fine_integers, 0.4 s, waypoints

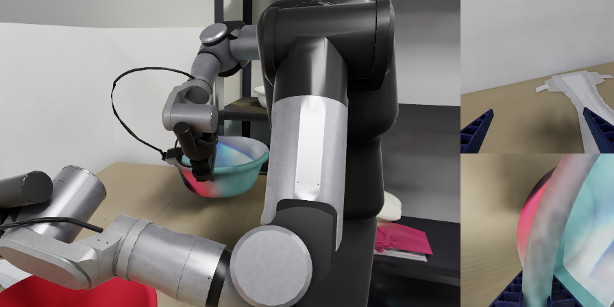R 292 -268 135, 9 -64 -76, 10 -75 65, 21. L 539 324 230, 93 -25 -26, -26 -97 -2, 103. Camera -19 725 520, 24 -93 -29, -97 -25 0
29247,-26766,13545,24315,1572,642,2104,53899,32358,22979,23650,-3298,18077,10340

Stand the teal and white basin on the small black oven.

23502,-42317,13527,24227,-3021,-1130,0,53899,32358,22979,23650,-3298,18077,10340
